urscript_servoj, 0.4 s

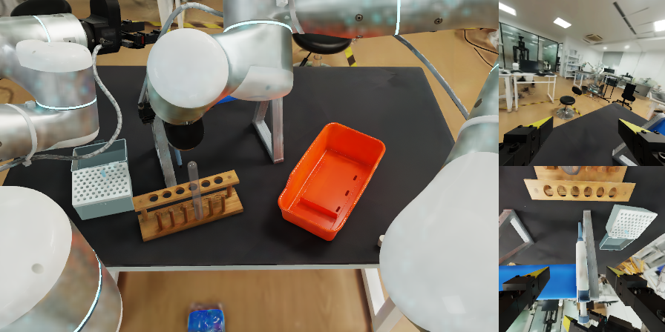R joints -125 39 23 118 -113 28 -11, 690 152 249, 60 20 -78, -30 95 2, 90. L joints 85 68 23 110 -1 89 0, 921 215 293, 66 -68 -32, -65 -73 20, 90. Camera 58 23 856, 63 -3 -78, -3 -100 2
servoj([-2.1731, 0.6798, 0.4050, 2.0572, -1.9781, 0.4805, -0.1877]) # right
rq_move(1) # right
servoj([1.4901, 1.1885, 0.4046, 1.9120, -0.0118, 1.5456, 0.0023]) # left
rq_move(0) # left

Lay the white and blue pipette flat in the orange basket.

servoj([-2.1815, 0.6707, 0.4204, 2.0637, -1.9976, 0.4626, -0.1805]) # right
rq_move(2) # right
